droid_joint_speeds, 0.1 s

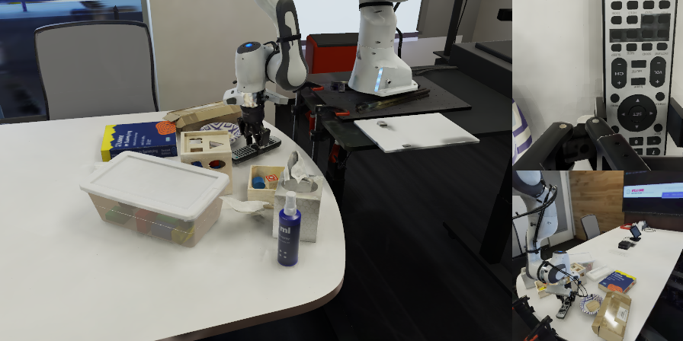R joints 4 47 -3 -139 -14 183 -11, 394 18 26, -7 -3 -100, -42 91 0, 49. Camera 746 1370 786, -22 -83 -52, -97 25 1

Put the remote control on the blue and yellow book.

[-0.38, -0.35, 0.13, 0.11, 0.17, -0.44, 0.11, 0.89]
